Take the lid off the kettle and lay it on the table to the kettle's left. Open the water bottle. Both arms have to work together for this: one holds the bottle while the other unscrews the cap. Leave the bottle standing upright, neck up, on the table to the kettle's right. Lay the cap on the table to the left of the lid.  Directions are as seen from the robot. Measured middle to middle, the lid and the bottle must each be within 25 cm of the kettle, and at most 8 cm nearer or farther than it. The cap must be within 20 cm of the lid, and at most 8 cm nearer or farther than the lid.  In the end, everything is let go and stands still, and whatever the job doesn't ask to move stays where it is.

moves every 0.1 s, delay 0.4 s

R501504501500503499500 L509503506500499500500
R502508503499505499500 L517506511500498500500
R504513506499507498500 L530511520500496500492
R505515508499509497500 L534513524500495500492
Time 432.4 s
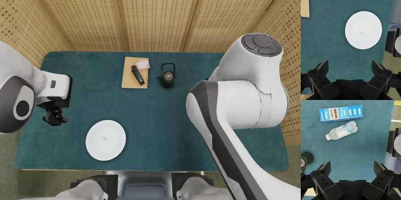C569 R550645299501600497504497400085e554558183 L424644297501600500505500400085e429558180

R505517508498512496500 L537514526500495500490
R505520508498514496500 L537514526500495500495
R507522510498514495500 L537513526500495500492
R508523511498515495500 L538513525499495500495
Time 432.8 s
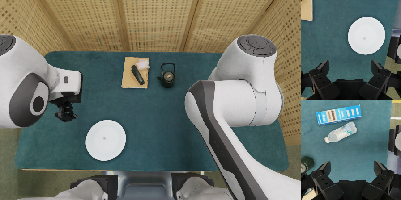C569 R551649300502600495495495400085e553557186 L432647303501600500509500400079e429556185

R507523511498516495494 L537513525499496500492
R507523511498516495494 L537514526500496500495
R507523511497515495494 L537514526500495500492
R507524511497515495500 L537514526500495501495
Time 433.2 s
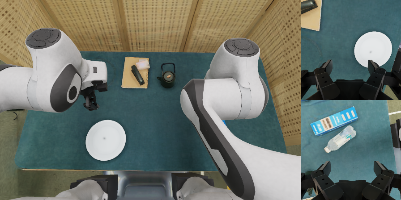C569 R553657303507599491474493404085e550554196 L448653313501600500516500401069e431552200

R507524512498516495500 L537513526500495501492
R507523511498516495500 L537513526500495500495
R507523511498516495500 L536514525500495500491
R507523512498516495500 L536514526500495501495
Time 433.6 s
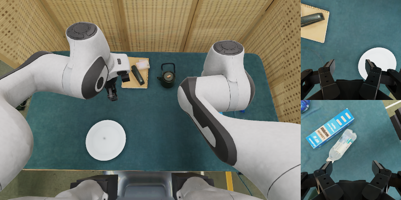C569 R556668307511598485451492413078e549551209 L463659323501600500523499403059e433551216

R507524512498515495500 L537514526500495501492
R507523511498515495500 L538513526500495500495
R507522510498515496494 L536513526500495500490
R506521510498514496494 L536514526500495501495
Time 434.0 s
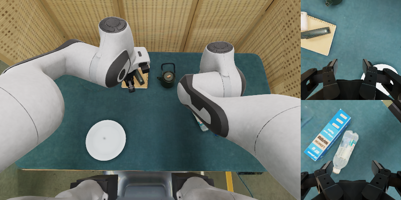C569 R559678311513597479430494428077e550551224 L479664334501600500530500405048e436553233

R505518509498511497495 L537514526500495501491
R504515508498510497500 L537513526500495501495
R504511506499508497500 L536513526500495501492
R504509505499506497500 L536514526499495501495
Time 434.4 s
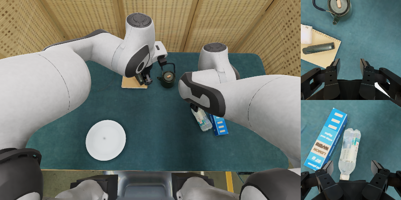C569 R562688315514595473415497447073e553553238 L495670344501600500537500407039e440559249

R502505503500503499500 L535516525499496500492
R501502501 L533517525500496500495
L527523520500497501495
L522528515500498501500
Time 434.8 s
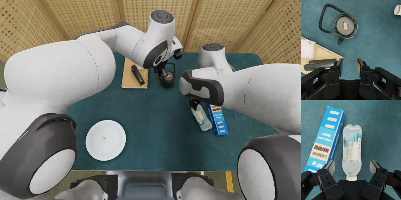C569 R563693318513594469409500459070e555555247 L510676354500600500544500410028e446569263

L513527510
L507523508
L502511504
L502503502
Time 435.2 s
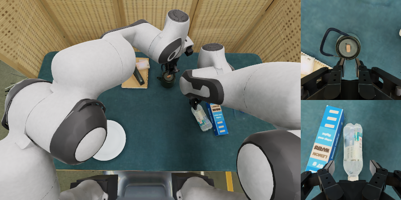C569 R564694318513594469408500460070e556556248 L523685363500600500548499413020e454581273

hold
hold
hold
hold
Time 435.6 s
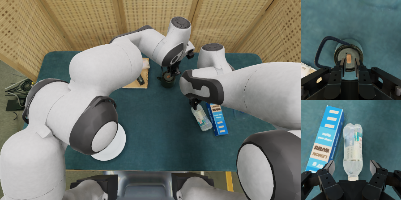C569 R564694318513594469408500460070e556556248 L526693365500600500549499413020e457587277

R501509497 L499505500500499501500
R501518493 L498509501500498500500
R503529489 L498514502
R504532489 L498515503500498500500
R505530491 L499513501
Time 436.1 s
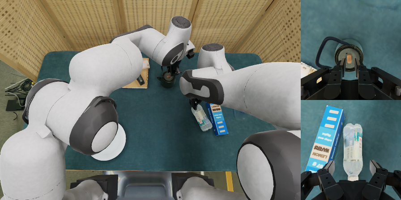C569 R564695318513594469408500460070e556556248 L526692365500600500549500413020e457588277

R504527493 L501509501
R504519496 L501506501
R503514497 L500506501
R502507499500500499460 L500506501501500499480
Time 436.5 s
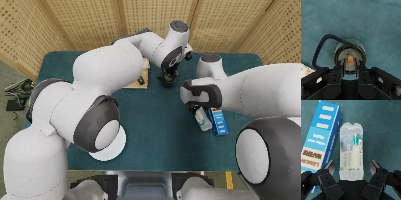C569 R565706313513594469408499460070e557558253 L525698365500600499552500414020e457590278

R500504499500500499460 L501504501501500499480
R500502500500500499460 L500502500500500500484
R501501500500500500460 L500501500500500500488
R501501500500500500460 L500501500500500500488
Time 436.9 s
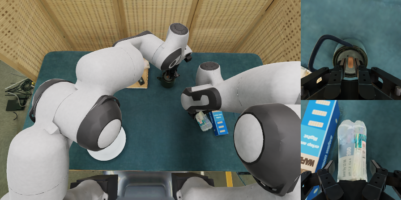C569 R566713311513594469408499460068e559561258 L525701366500600500552500414018e458591279

R501501500500500500460 L500501500500500500488
R501501500500500500460
hold
R501497500 L500497500
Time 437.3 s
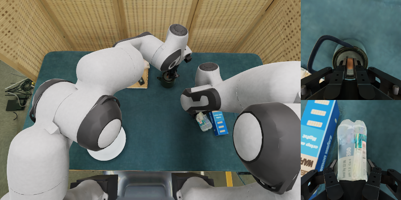C569 R566714311513594469408500460055e559561258 L525701366500600500552500414011e458591279

R500492500 L500494500
R500482500 L500486500
R499472500 L500478500
R498469500 L500476499
R498472499 L500479499
R498482499 L500488499
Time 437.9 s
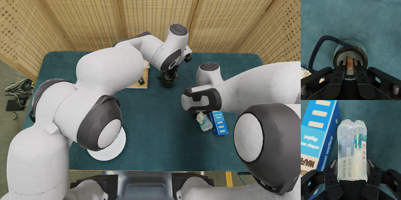C569 R567712311513594469408500460055e558560257 L525700366500600500552500414011e458590278

R498489500 L500492499
R498496500 L500496499
R498497500 L500497499
R498497500 L500498499
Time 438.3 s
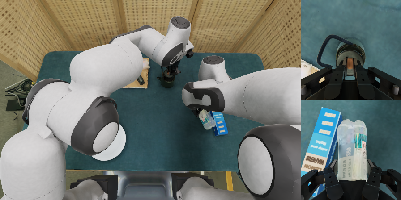C569 R567702311514594469408500460055e557557249 L525692366500600501552501415011e457587277

R498497500 L500498499
R499497500 L500498499
L500498499
hold
hold
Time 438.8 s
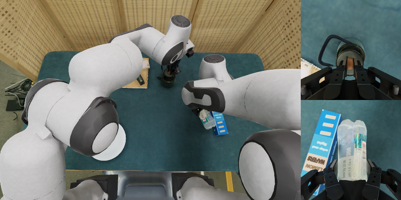C569 R566701311513594469408500460055e556556248 L525691366500600500552500415011e457587276

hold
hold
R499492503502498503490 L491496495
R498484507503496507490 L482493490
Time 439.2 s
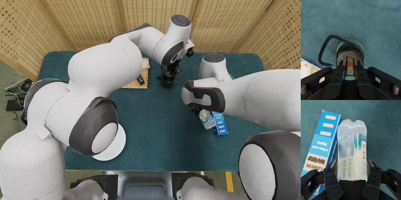C569 R566700311513594469408500460055e556555246 L525691366500600500552500414011e456586276

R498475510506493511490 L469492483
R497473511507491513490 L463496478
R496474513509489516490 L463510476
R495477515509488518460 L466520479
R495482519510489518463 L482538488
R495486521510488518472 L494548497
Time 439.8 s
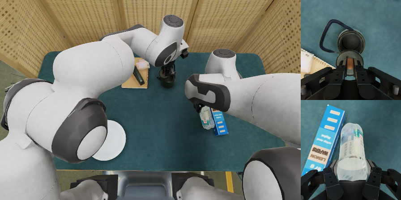C569 R565692315505597476412492452051e555554241 L516688361499600500552500415011e452579272

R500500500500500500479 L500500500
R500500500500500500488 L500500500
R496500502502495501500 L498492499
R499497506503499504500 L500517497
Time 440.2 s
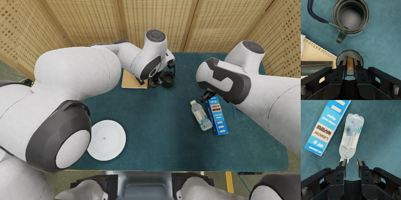C569 R563682322483598489426480436016e555552234 L504699353500600499552499414011e447574269

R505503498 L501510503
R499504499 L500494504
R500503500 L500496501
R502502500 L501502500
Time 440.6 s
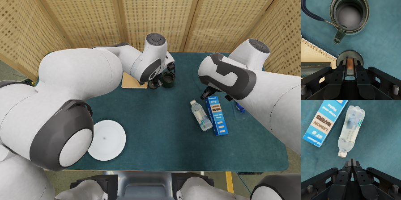C569 R562680324479597491429478433001e555552233 L504701352500600499552499414011e448574269

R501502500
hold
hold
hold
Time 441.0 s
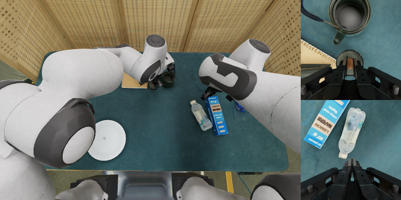C569 R562680323480597490429479433001e555552233 L504702353500600500552500414011e448575270

hold
hold
R501502499499502498514 L501512502
R501505498498503496505 L503523504
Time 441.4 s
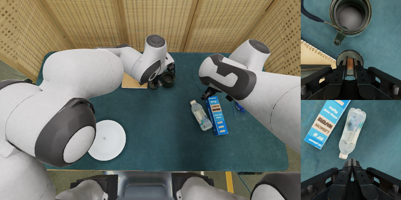C569 R563681323480598490429479433001e555552234 L504702353500600500552500414011e448576271

R501508497496504494513 L504534504
R500509497496505493509 L503535503
R502510496495506492519 L501524502
R502511496495507491513 L501516502
R503513495493507489524 L501508502500500499514
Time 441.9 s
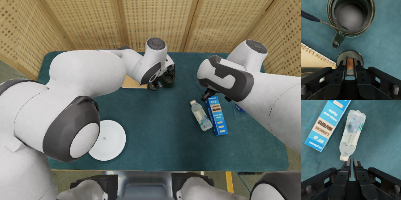C569 R563682323484598489426480436007e555552234 L505708354500600500552500414011e449579273

R502513496493508488516 L500509501500500499509
R502512496493508489527 L500507500500500499509
R503511496494507490519 L500505500
R503509496495506491519 L500493499
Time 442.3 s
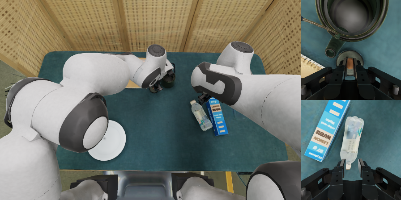C569 R564687320495598482418486445027e555553238 L505716354500600500552500414012e451584276

R501508497496505492511 L499481499
R500506498496504494515 L499463499499500500514
R501505498497503495508 L499452498499500500514
R502502500498502497506 L500460498499500499516
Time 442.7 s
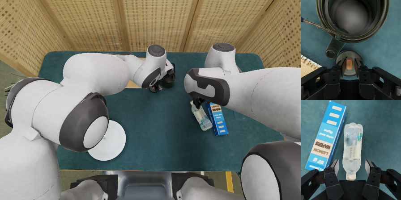C569 R565692318508596473411495456054e555555244 L505716355500600500552500415020e451583276

L500471497499501499507
L499490498499501499505
L500498499
L500502499
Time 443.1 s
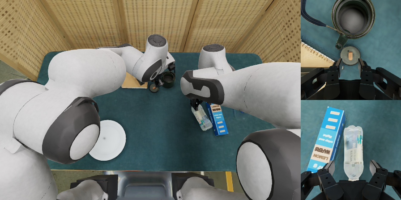C569 R565695317514594468408500461070e556556248 L505701355500600500552500415033e449577271

hold
hold
hold
hold
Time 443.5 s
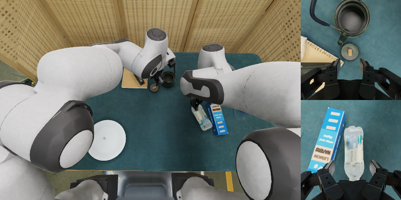C569 R565695317515593467408501461070e556556249 L505696355500600500552500414040e448574269

hold
hold
R498510498500500501500
R497519495
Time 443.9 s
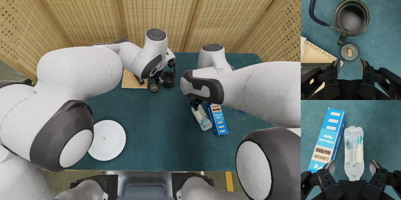C569 R565695317515593467408501461070e556557249 L505696355501600499552499414040e448574269

R499529492501500501500
R501531491
R504528492
R504525492
R504518495
R503512496
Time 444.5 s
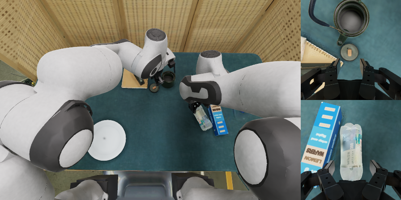C569 R564703315513594467408499461070e557558253 L505696354501600499551499414040e448574269

R502506498501500500460
R501504499501500500460
R501502499501499500460
R500501500500499500460
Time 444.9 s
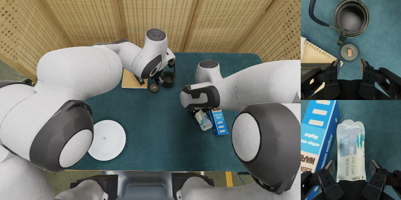C569 R566713312513594467408499461070e558561259 L505696354501600499551499414040e448574269

R500501499500500500460
R500501499500500500460
R500501499500500500460
hold
